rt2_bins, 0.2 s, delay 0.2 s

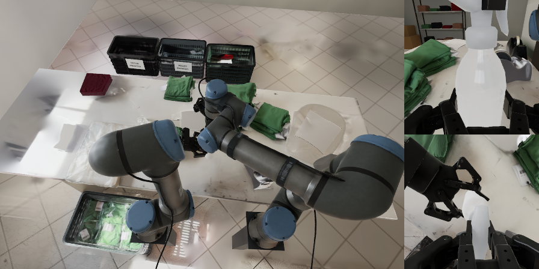R 374 -2 1020, 0 -1 -100, 67 -74 1, 21. L 375 -6 908, 8 -97 -21, -100 -8 0, 57. Camera -139 32 1865, 52 1 -86, 5 -100 1

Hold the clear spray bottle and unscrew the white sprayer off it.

0 128 128 134 129 127 203 255 128 128 128 128 128 128 206
